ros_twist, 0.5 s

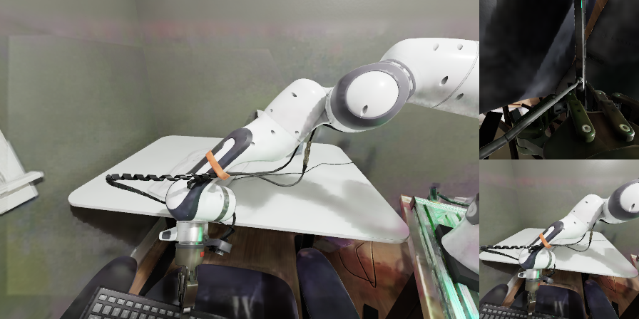R 556 388 -112, -37 60 -71, -69 33 64, 23. Camera 301 544 440, 48 -77 -42, -85 -53 1

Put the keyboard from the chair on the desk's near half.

twist: {linear: {x: -0.001, y: 0.000, z: 0.000}, angular: {x: 0.00, y: 0.00, z: 0.00}}
gripper: {position: 0.000}
